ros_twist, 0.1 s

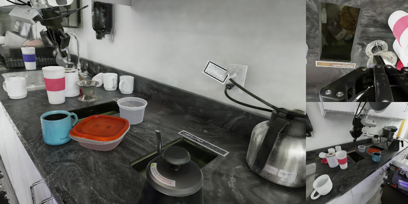R 505 196 239, 32 7 -94, 8 99 10, 0. Camera 12 -492 351, 82 46 -34, 51 -86 6

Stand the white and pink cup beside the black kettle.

twist: {linear: {x: 0.020, y: 0.056, z: -0.016}, angular: {x: -0.05, y: 0.04, z: -0.01}}
gripper: {position: 0.040}
